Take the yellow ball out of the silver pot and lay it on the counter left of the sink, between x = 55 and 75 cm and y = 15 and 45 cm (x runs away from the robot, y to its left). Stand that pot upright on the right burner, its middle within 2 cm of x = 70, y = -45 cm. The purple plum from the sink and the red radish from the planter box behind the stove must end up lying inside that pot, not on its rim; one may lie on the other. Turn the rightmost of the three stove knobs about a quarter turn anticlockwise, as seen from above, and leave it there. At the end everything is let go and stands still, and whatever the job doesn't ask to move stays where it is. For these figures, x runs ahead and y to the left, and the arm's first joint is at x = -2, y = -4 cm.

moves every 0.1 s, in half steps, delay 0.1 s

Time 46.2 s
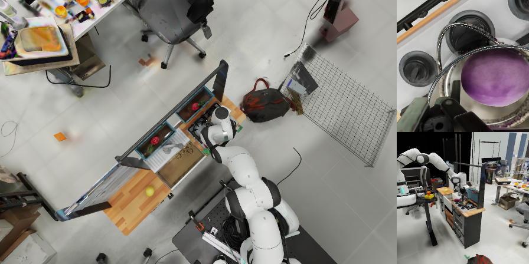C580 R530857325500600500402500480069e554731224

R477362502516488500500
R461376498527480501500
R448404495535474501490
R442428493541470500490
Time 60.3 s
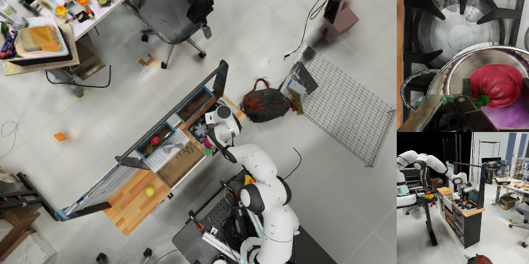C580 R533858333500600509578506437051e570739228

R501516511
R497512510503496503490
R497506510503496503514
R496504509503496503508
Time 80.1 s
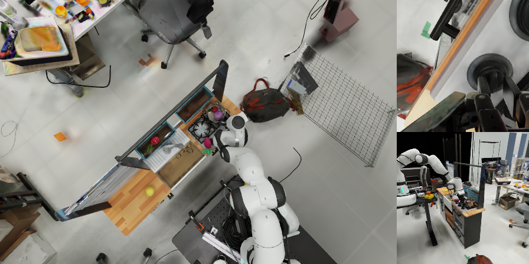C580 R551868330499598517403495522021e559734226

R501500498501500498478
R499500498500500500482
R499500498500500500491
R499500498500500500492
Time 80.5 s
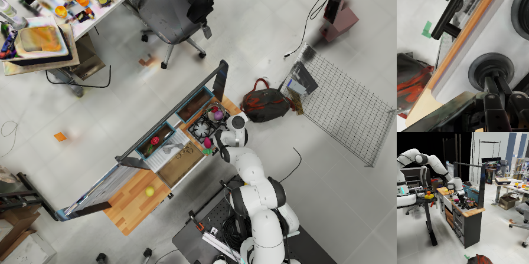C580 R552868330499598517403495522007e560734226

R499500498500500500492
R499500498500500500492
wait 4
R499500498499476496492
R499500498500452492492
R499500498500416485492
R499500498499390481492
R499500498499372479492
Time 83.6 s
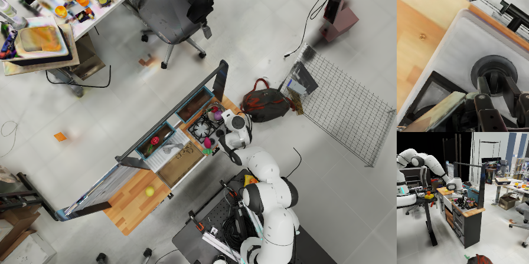C580 R552868330500598517478517404021e572734227

hold
R497474495
R497446489
R498408483
R501378471
R505358458496502499540
R506350446496502499540
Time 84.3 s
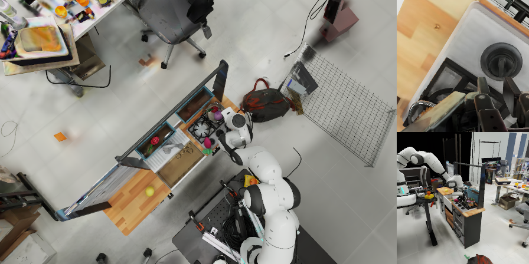C580 R551858332499598519478519404023e573727226

R508350438494502498540
R507354432494502498540
R508396438496502499540
R508438446496502499538
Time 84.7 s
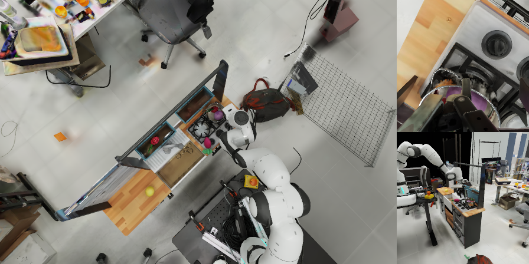C580 R550838330500598519478518404056e574712221

R508474453496502501529
R508494461496502501520
R506498469498502501511
R505496474
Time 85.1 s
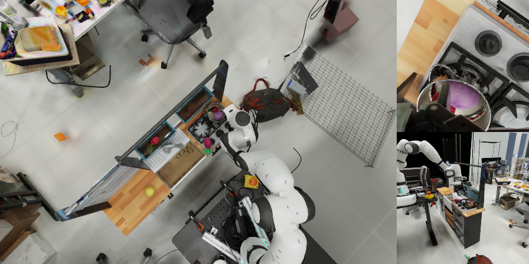C580 R551833326500598518478517404089e574706218

R503492480
R501490488
R500492494
R499496498
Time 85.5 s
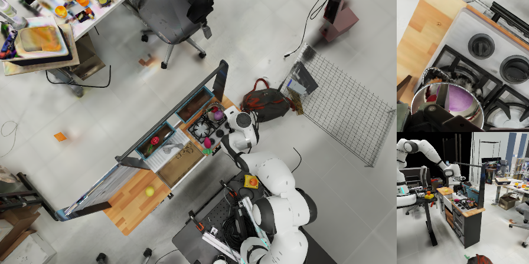C580 R552832323500599517478516404090e574704217

hold
R499504504
R499504504
R501504504
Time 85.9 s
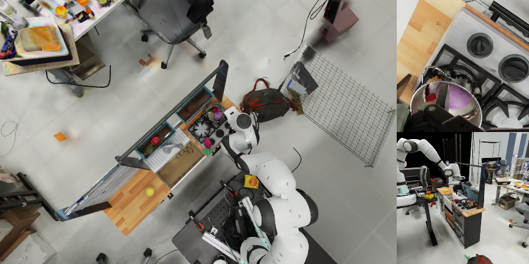C580 R552832323500598517478517404090e574703217

R501504504
R499504504
R499504504
R499504504
R499504504
R499504504
R499504504
R499504504
R499504504
R498502506
R498500506
R498500506
R498500506
R499500504
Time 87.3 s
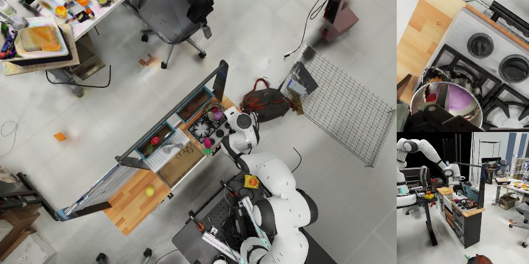C580 R552832323499598517478517404090e575703217

hold
hold
hold
hold
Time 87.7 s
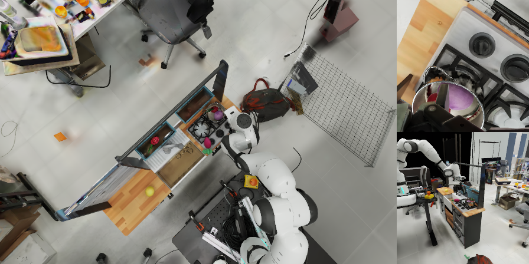C580 R552832323499598518478517404090e575704217

hold
hold
hold
hold
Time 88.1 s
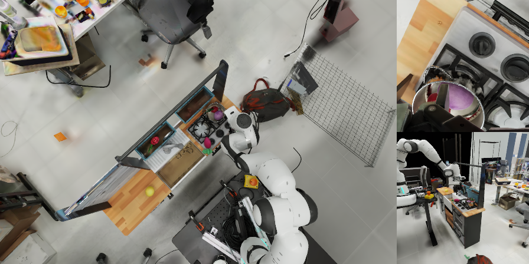C580 R551832323499598518478517404090e575704217

hold
hold
hold
hold
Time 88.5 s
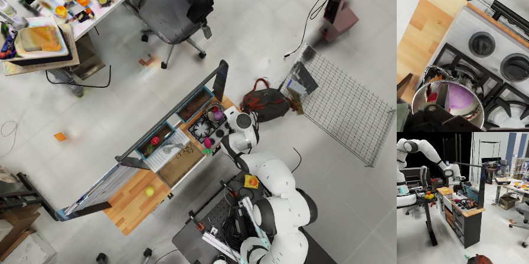C580 R551832323499598518478517404090e574704217

hold
hold
hold
hold
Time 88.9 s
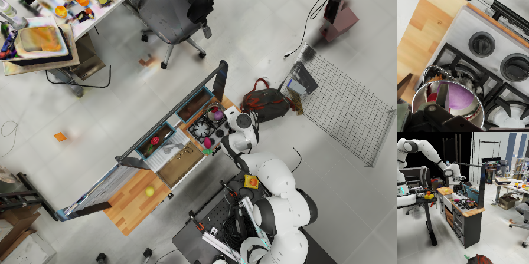C580 R551832323499598518478517404090e574704217

done
